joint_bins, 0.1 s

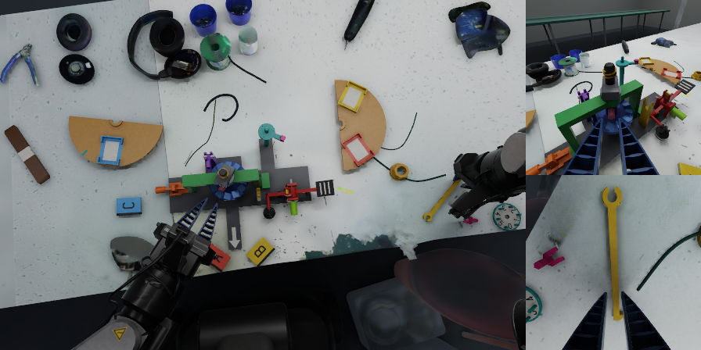R joints -22 -58 13 -56 -62 73 123, 317 -528 21, -1 -1 -100, 74 67 -1, 18. L joints 3 43 -55 -117 -68 25 1, 312 43 126, 80 -52 -30, -55 -84 -1, 19. Camera 241 -57 859, 17 -2 -99, -11 -99 0

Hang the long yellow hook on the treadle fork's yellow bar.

128 129 128 130 128 127 127 42 128 128 128 128 128 128 128 46
